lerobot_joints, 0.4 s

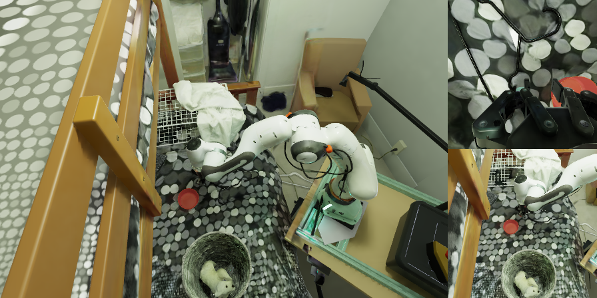R joints 24 42 4 -89 -4 126 17, 601 309 128, -10 -4 -99, -19 98 -2, 41. Camera 199 706 1279, 32 -45 -83, -81 -58 0
{"j1.pos": 23.5, "j2.pos": 41.8, "j3.pos": 4.1, "j4.pos": -89.1, "j5.pos": -3.6, "j6.pos": 126.4, "j7.pos": 16.6, "grip.pos": 47}

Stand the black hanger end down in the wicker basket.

{"j1.pos": 18.8, "j2.pos": 58.0, "j3.pos": 3.5, "j4.pos": -67.9, "j5.pos": -3.1, "j6.pos": 122.5, "j7.pos": 13.1, "grip.pos": 47}
